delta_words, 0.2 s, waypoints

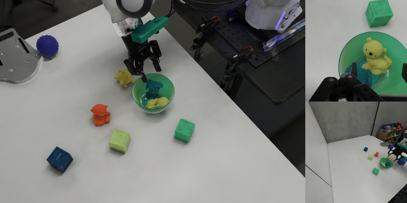R -4 899 639, 40 78 -48, -64 -14 -76, 67. Camera 1042, 0 86 51, 100 0 0

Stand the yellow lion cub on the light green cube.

R right 2 down 17 near 13 tipnear 1 ccw 1 tipleft 1 open 1
